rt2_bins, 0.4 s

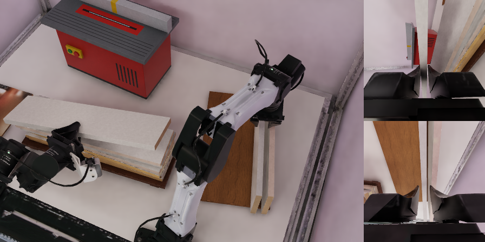R 384 -451 151, 41 4 -91, 16 -99 3, 26. L 157 -5 216, 93 -31 -19, -25 -15 -96, 15. Camera -309 -439 1073, 55 18 -82, 31 -95 0

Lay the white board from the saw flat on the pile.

0 129 128 128 129 128 126 178 126 125 114 133 125 121 255
